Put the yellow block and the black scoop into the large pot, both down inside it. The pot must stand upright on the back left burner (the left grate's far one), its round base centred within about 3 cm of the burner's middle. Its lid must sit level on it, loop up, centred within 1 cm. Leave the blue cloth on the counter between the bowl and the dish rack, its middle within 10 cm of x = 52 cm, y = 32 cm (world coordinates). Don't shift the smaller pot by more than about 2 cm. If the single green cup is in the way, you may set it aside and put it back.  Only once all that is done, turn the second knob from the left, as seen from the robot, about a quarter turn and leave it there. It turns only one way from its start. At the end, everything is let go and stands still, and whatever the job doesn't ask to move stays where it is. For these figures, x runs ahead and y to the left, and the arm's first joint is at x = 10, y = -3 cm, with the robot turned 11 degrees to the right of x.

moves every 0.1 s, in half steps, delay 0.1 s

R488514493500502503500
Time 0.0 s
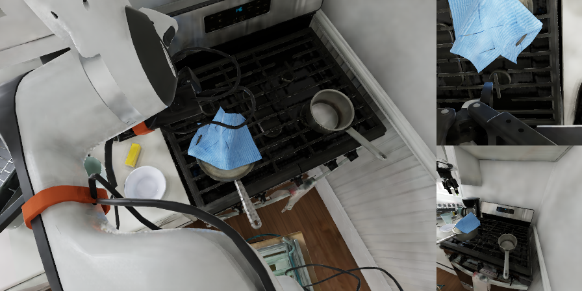C570 R480629316518598511406520473088e518567199

R476528486
R448558469502506507492
R427580457504508511492
R411602442504510514487
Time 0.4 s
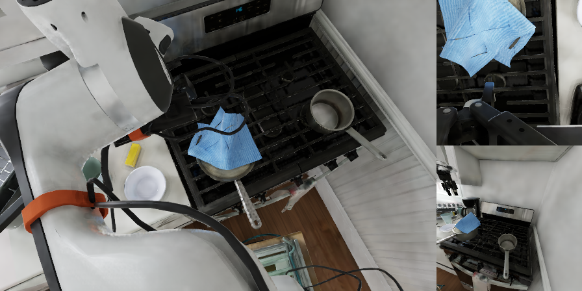C570 R473637312515598509405517474078e518567198

R405612433505512517493
R405616427505514517488
R406616426503514515493
R407614424503514515487
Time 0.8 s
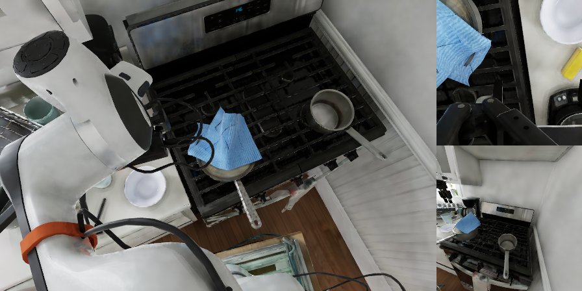C570 R457655301508599509403510479065e517567197

R407614424500514516492
R407614424498516516486
R405616427495516519492
R401618429494522521487
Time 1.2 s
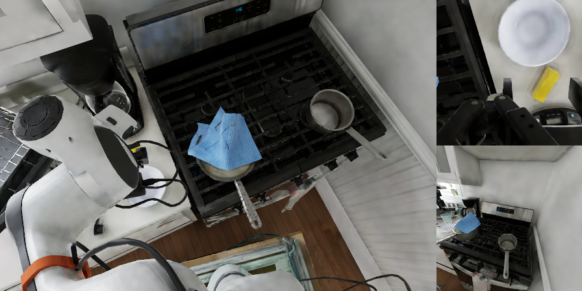C570 R444670291502600507401503484049e516567198

R398620432494528523493
R395622432492534527487
R394622434490536528493
R400616439489538527489
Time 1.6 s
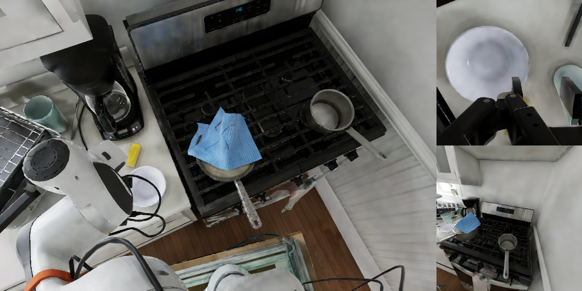C570 R429687280490599505401490497034e512566205

R405608446489538527495
R423586459490532523492
R438568469491526518500
R461540485494518511500
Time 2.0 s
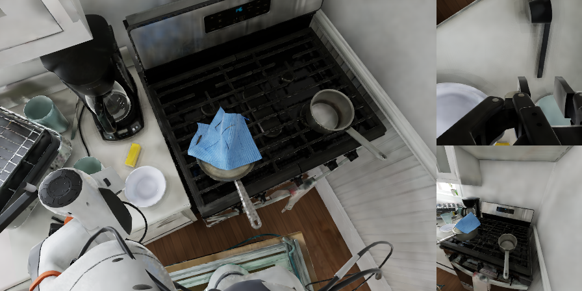C570 R418701272479598503403479513027e505567214

R477520494497512508500
R486506499499508504500
R487500500499506504500
R490498500
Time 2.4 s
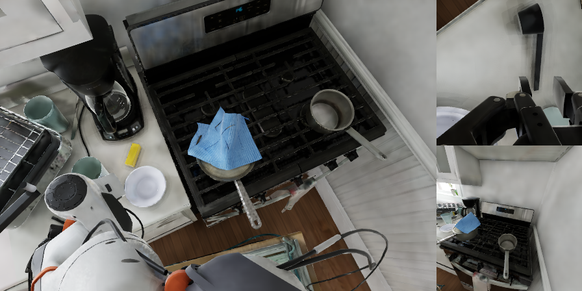C570 R416704271477597502404477517027e503567218

R490498500
R490500500
R493500499
R496500499
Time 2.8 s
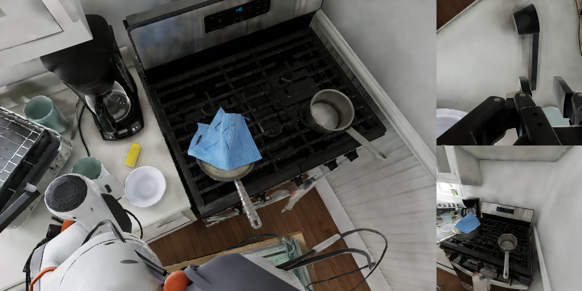C570 R415704271476597502405476519027e503567218

hold
hold
hold
R494514501500496500500
R487526500502492501500
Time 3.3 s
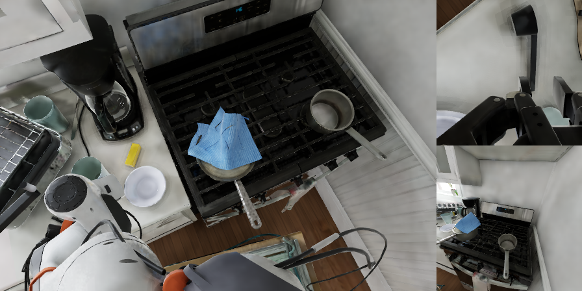C570 R414704271475597502405475519027e502568221

R482552501503488500500
R476572501504486501500
R476578501503488500500
R478580503500494500500
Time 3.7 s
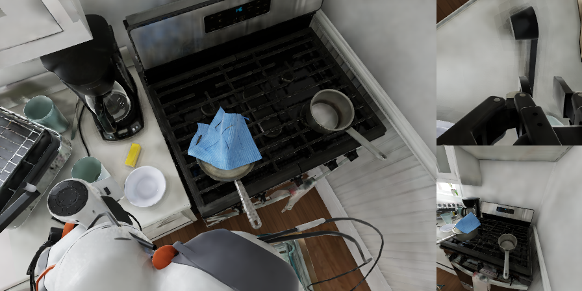C570 R411713270475597503404474513027e497570228

R482568506
R484558508
R487546507
R489536507
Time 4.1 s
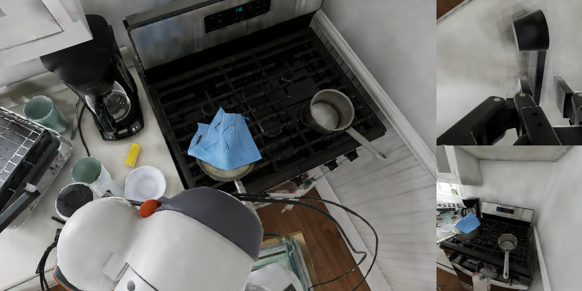C570 R409721270474597502404474513027e492573236

R492522507
R497512508
R501506506
R505506504
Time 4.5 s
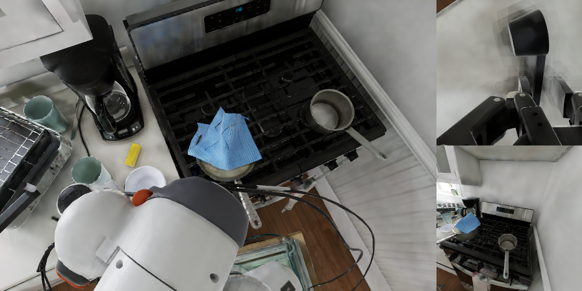C570 R408723271474597502404474514027e490575239

R506506505
R506506505
R506506505500498497473
R506506502500498497473
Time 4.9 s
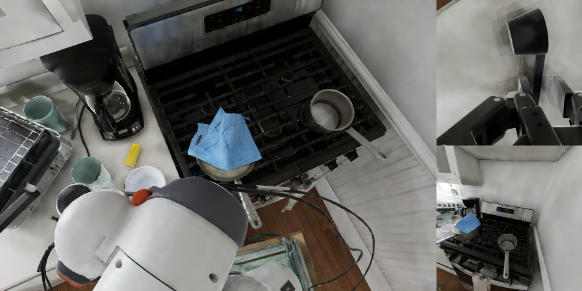C570 R408723271474597503404474513024e490575239

R504506501498498499476
R503504500498500499486
R501502498498500499493
R502502497498500499493
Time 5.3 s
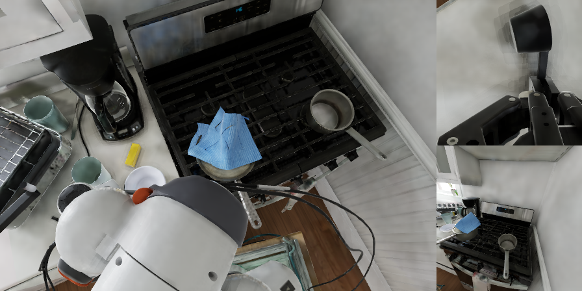C570 R408723271474597503404474513007e490575239

R502502497498500499493
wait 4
R507486498
R510472497
R517446498
R521422499
R526412505504498501493
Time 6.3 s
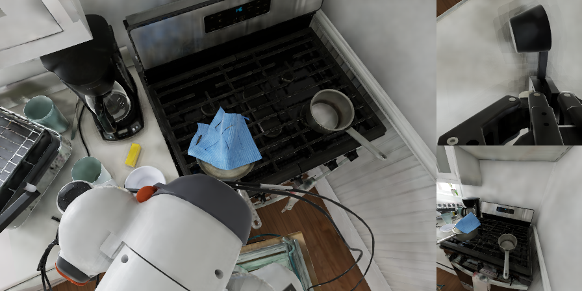C570 R409720270475597499404476515007e493573237

R533412510509496502493
R531434509510496500493
R528454507511496499493
R523470506508498499493
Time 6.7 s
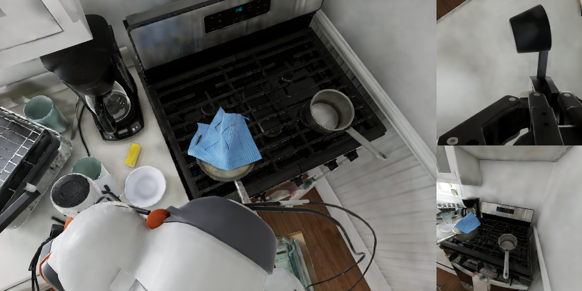C570 R410713271475597499404475514007e497571232

R519478505507498501493
R516480505507498501493
R513478506507498501493
R511480506507500501493
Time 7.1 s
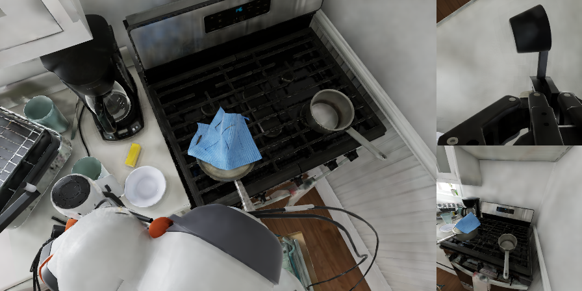C570 R412712271475597500404475513007e498570229

R508482503
R506490502
R503496500
hold
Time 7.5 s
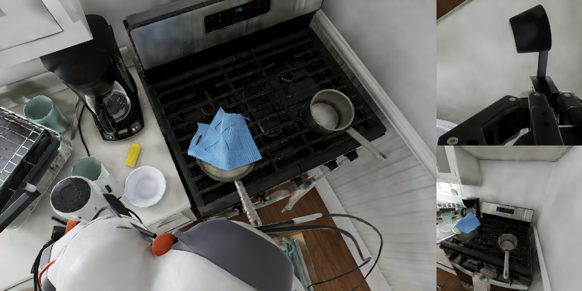C570 R413710271475597503404475512007e499569226

R496504499
R496504499
R494504501
R494504501
R494504501
R494504501
R494504501
R494504501
R494502501
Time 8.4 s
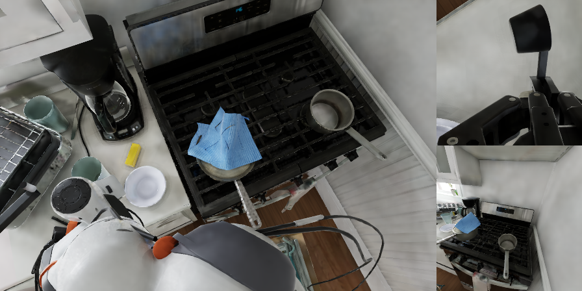C570 R413710271475597502404475512007e499569226

R494500501
R496500502
hold
hold
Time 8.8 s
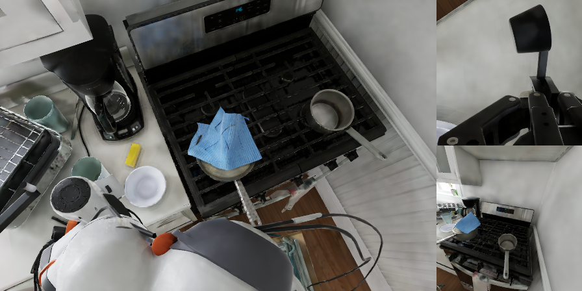C570 R413710271475597502404475513007e499569226

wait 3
R515486510
R532474518
R564460548501496498493
R594450574501494496493
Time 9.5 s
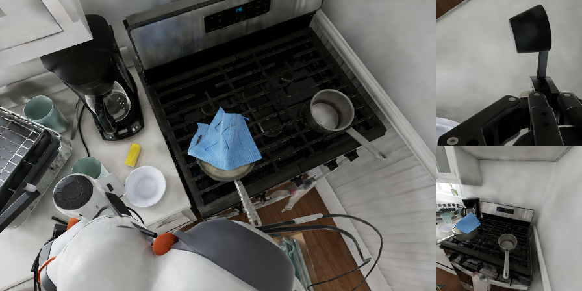C570 R415709273474597501404474513007e500569225

R612452609503490492493
R618462629503488492493
R609476642503484492493
R600488648502482491493
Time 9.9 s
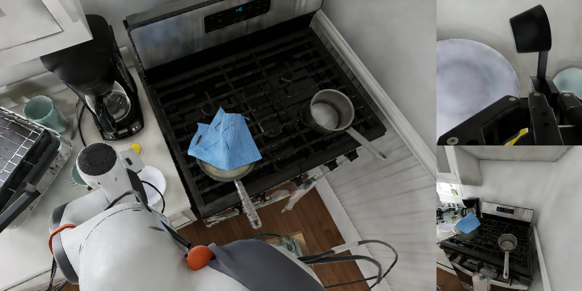C570 R431704292477597502403477508007e504568224

R589500652500478490493
R582510654499474489493
R570530647498466486493
R561544642495458483493
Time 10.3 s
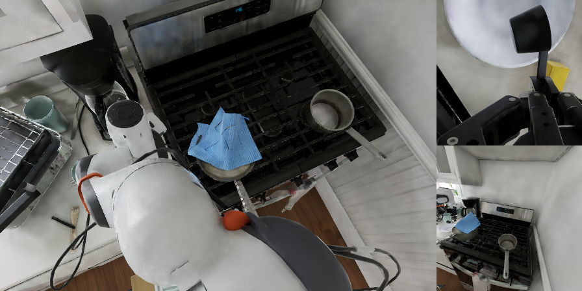C570 R446703315483599501401483496007e506570234

R536570603496464486493
R512588568495472491493
R494592533495482496493
R485584516498490499493
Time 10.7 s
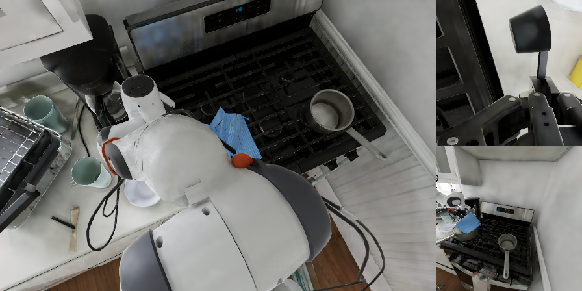C570 R452714327490599496402489482007e505575249

R483562512502494501493
R485546509
R487524510
R490508510
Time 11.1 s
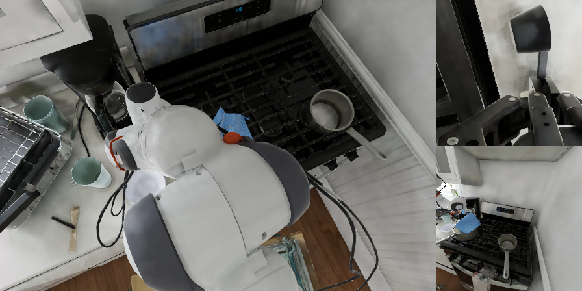C570 R450723327490599495403489480007e504580256

R493500509504498501520
R494500508504500501520
R495500506504500501519
R495498506504500501510
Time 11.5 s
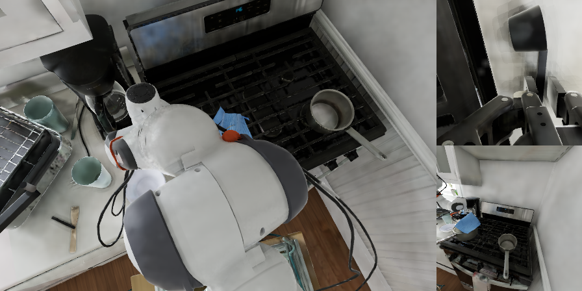C570 R450723327490599495403489480026e504580257

R496498505
R498498503
hold
hold
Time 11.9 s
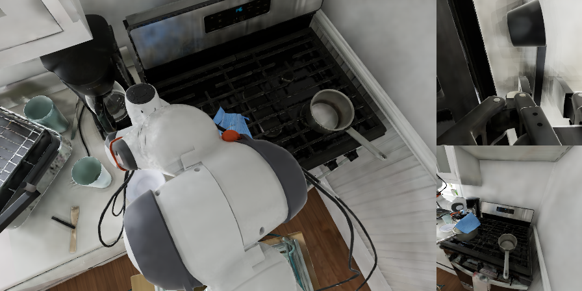C570 R449723328489599497403489479027e503580257

hold
hold
hold
hold
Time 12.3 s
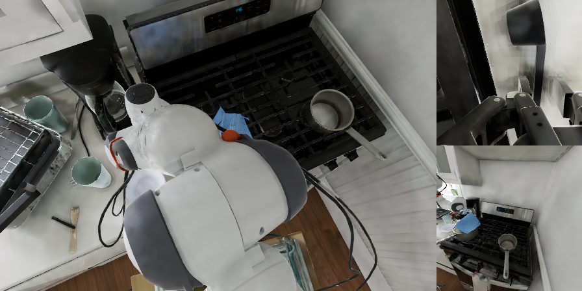C570 R449723328489599497403489480027e503580257

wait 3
R503476500
R506452499
R514418498
R525388494501502498500
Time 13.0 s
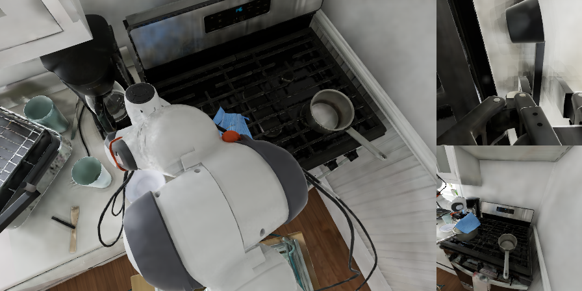C570 R449721329489599498403489480027e504578254

R552358483505508497509
R575338470511512493509
R601332453513516493513
R617332439517520491507
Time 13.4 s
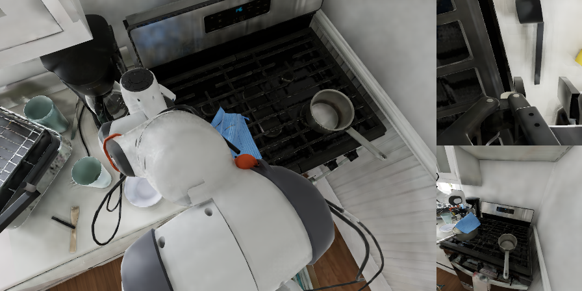C570 R456701331492600505402492484037e508572240

R630340432517522491512
R635348429519522492507
R641356428518522494511
R643362429519522495507
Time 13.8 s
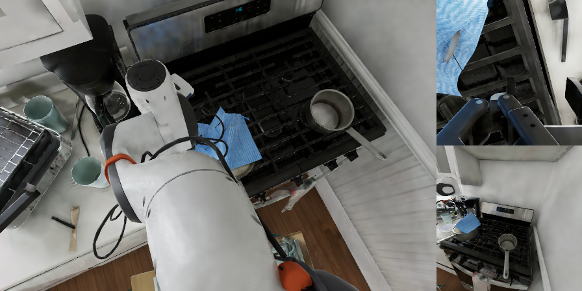C570 R474678327497599516400498494051e513567214

R650376433522520497514
R656386438526520500509
R659412447529516502514
R660430456532514505508
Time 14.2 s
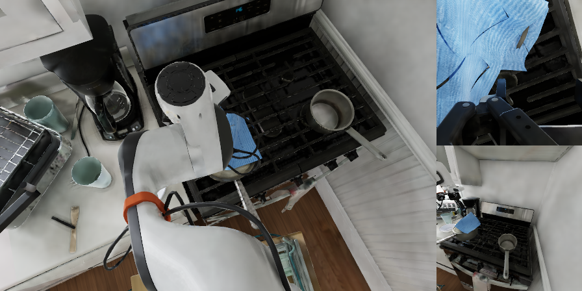C570 R496660322499595530400497506067e517570189

R630456465529508505510
R600476474526504503500
R558490482517500501500
R530498485510496497500
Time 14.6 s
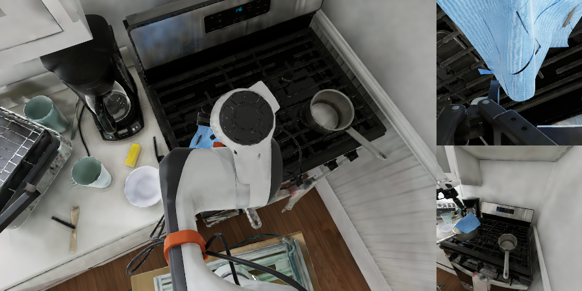C570 R513654318498591542401492512077e519575174

R515500491505496497500
R509500495502496497500
R511500496
R511500496
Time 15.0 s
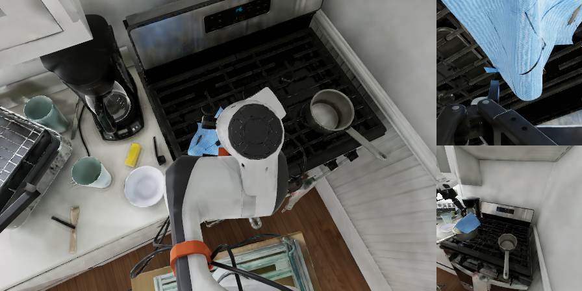C570 R513654318498590543401492511077e519576172

R510500497
R505500497
hold
hold
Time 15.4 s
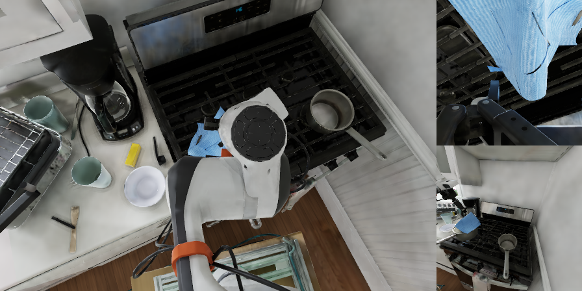C570 R515654317498590544401493510077e518577172

hold
hold
hold
hold
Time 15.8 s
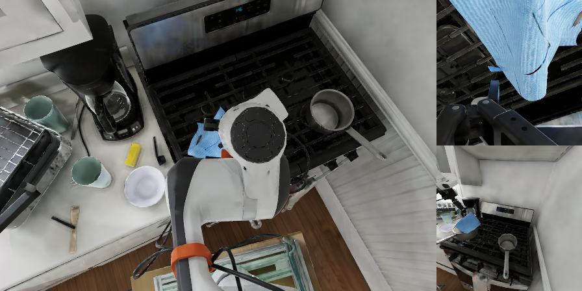C570 R514654317499590544401493510077e518577171

hold
hold
hold
R499512507
